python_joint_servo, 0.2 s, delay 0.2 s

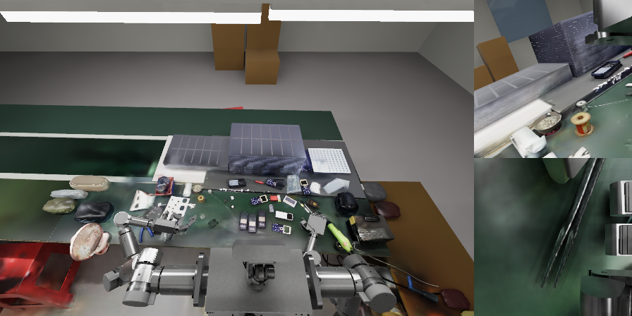R joints -128 93 -132 123 69 59 70, 360 -409 -16, 15 -9 -98, -55 82 -16, 27, tips -59 -72 132, -65 -107 130, -40 -121 127, -6 -90 64. L joints -81 -47 -129 91 -113 -125 -10, 362 426 119, 94 0 -35, 0 -100 1, 129, tips -62 47 147, -95 192 126, -74 219 119, -11 105 32. Camera -84 59 1220, 62 1 -78, 1 -100 -1
right.servo_j([-2.230, 1.614, -2.296, 2.146, 1.198, 1.036, 1.229])
right.gripper.move(0.027)
right.move_thumb(-0.059, -0.072, 0.132)
right.move_index(-0.065, -0.107, 0.130)
right.move_middle(-0.040, -0.121, 0.127)
right.move_ring(-0.006, -0.090, 0.064)
left.servo_j([-1.411, -0.823, -2.255, 1.582, -1.973, -2.180, -0.177])
left.gripper.move(0.129)
left.move_thumb(-0.062, 0.047, 0.147)
left.move_index(-0.095, 0.192, 0.126)
left.move_middle(-0.074, 0.219, 0.119)
left.move_ring(-0.011, 0.105, 0.032)

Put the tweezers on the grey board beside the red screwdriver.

right.servo_j([-2.217, 1.613, -2.290, 2.063, 1.132, 1.058, 1.316])
right.gripper.move(0.012)
right.move_thumb(-0.060, -0.080, 0.123)
right.move_index(-0.062, -0.099, 0.124)
right.move_middle(-0.037, -0.113, 0.121)
